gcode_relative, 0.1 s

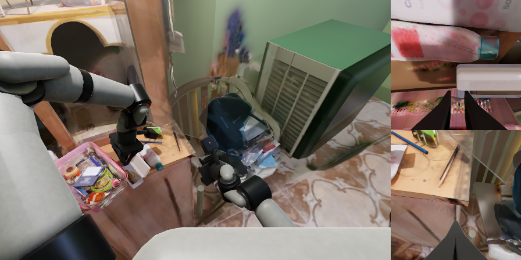R 448 46 35, 70 50 -50, 58 -81 0, 0. L 439 302 44, -23 25 -94, -73 -69 0, 14. Base. Camera 66 61 581, 69 1 -72, 0 -100 -1

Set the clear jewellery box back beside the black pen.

T2 G91 G1 X0.3 Y0.6 Z-2.2 A0.0 B-0.2 C0.0 S13.9
